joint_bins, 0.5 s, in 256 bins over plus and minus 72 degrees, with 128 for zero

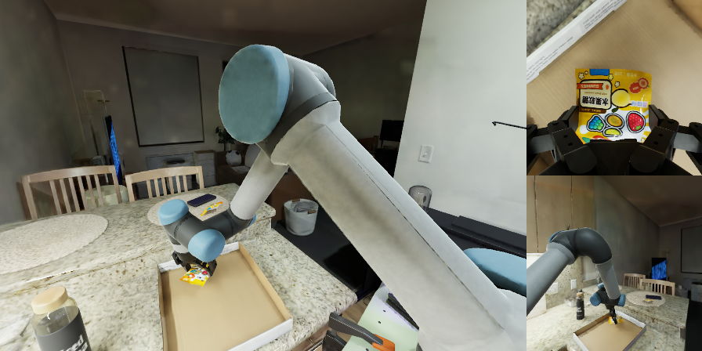R joints -164 -42 98 -154 -107 64, 624 243 -59, 21 -25 -95, -76 -65 0, 75. Camera 11 422 466, 77 -56 -29, -59 -81 1

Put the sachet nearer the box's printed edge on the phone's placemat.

120 121 110 139 141 70 108
